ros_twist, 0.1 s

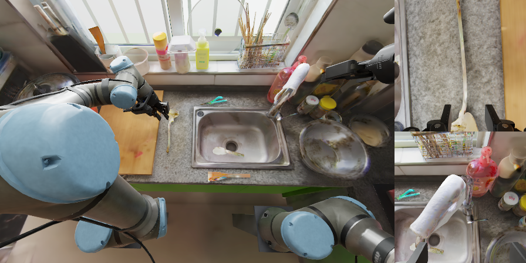R 376 -369 609, 52 1 -85, 0 -100 -1, 88. L 471 189 245, -15 -30 -94, 4 95 -31, 41. Camera 51 -1 941, 44 2 -90, 2 -100 -2

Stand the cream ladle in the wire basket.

right_twist: {linear: {x: 0.000, y: 0.000, z: 0.000}, angular: {x: 0.00, y: 0.00, z: 0.00}}
right_gripper: {position: 0.088}
left_twist: {linear: {x: -0.006, y: -0.010, z: -0.037}, angular: {x: 0.00, y: 0.00, z: 0.00}}
left_gripper: {position: 0.040}
